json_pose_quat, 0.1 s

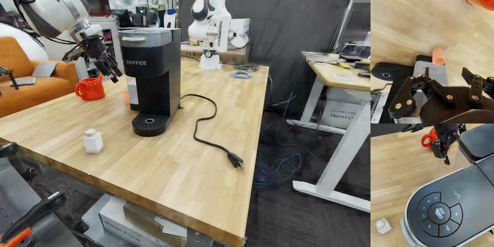R 622 226 112, 33 -37 -87, 78 62 3, 77. Camera 143 -443 337, 72 48 -50, 56 -83 2
{"arm": {"position": [0.622, 0.226, 0.112], "rotation": [0.238, 0.422, 0.869, -0.098], "gripper": 0.077}}

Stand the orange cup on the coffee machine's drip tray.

{"arm": {"position": [0.623, 0.217, 0.103], "rotation": [0.225, 0.456, 0.853, -0.121]}}
